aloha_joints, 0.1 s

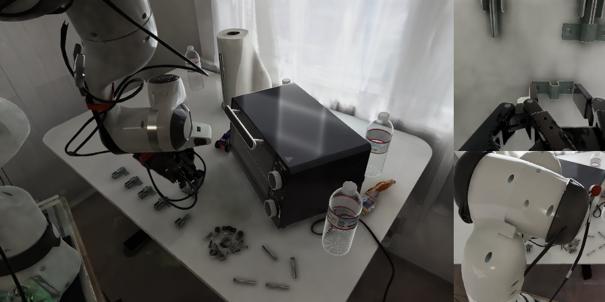R joints -39 23 39 -152 -59 163 38, 371 84 18, -1 0 -100, -32 95 1, 46. Camera 190 -541 647, 35 70 -62, 86 -51 -9
[-0.685, 0.401, 0.687, -2.651, -1.034, 2.850, 0.656, 0.53]

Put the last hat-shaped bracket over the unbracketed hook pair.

[-0.684, 0.401, 0.687, -2.651, -1.034, 2.849, 0.656, 0.07]
